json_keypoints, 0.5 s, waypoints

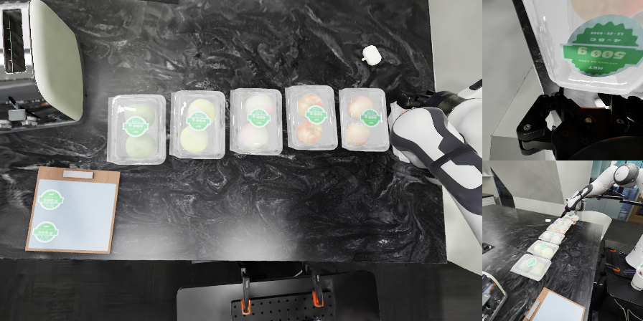R 705 -404 59, 56 -20 -81, 7 98 -19, 68. Camera 461 173 700, 12 -11 -99, -6 -99 11
{"arm": {"points": [637.6, -379.7, 155.2, 701.6, -446.8, 67.1, 707.7, -360.7, 50.0]}}

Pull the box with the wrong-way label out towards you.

{"arm": {"points": [535.5, -370.7, 154.6, 596.4, -436.8, 63.7, 601.1, -350.1, 46.8]}}
